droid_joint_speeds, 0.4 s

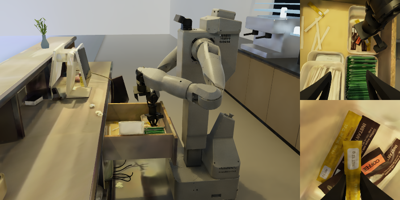R joints -41 -25 85 105 33 -51 76, 329 94 -158, -6 10 -99, 88 47 -1, 20. L joints 20 67 -25 -122 9 43 81, 420 227 99, -6 -46 -89, -100 -4 9, 54. Camera 550 1857 689, -10 -93 -34, -99 11 0

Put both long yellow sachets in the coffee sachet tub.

[0.05, 0.01, -0.05, 0.00, 0.08, 0.02, 0.05, 1.00, 0.00, 0.00, 0.00, 0.00, 0.00, 0.00, 0.00, 0.39]
